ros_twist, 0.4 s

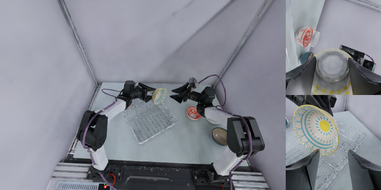R 426 -99 259, 32 94 9, 95 -32 0, 47. L 447 30 235, 58 -75 -31, 34 -12 93, 54. Camera -83 70 830, 65 3 -76, 4 -100 -1

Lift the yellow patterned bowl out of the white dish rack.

right_twist: {linear: {x: 0.000, y: 0.000, z: 0.000}, angular: {x: 0.00, y: 0.00, z: 0.00}}
right_gripper: {position: 0.046}
left_twist: {linear: {x: 0.001, y: 0.000, z: 0.003}, angular: {x: 0.01, y: -0.01, z: 0.00}}
left_gripper: {position: 0.037}
